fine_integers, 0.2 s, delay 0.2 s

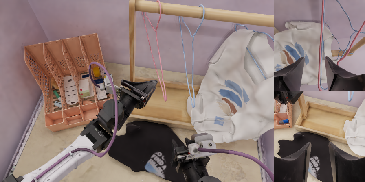R 291 -112 347, 92 29 -27, 30 -95 1, 36. L 469 -2 347, 93 -37 -2, 0 -6 100, 40. Camera 144 3 912, 46 7 -88, 16 -99 1
29114,-11239,34692,-23412,-3708,-17754,3632,46943,-151,34710,14111,9077,9608,3997

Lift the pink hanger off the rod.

29131,-11260,34669,-23421,-3701,-17754,3608,46856,-482,36390,13631,8899,9674,3995
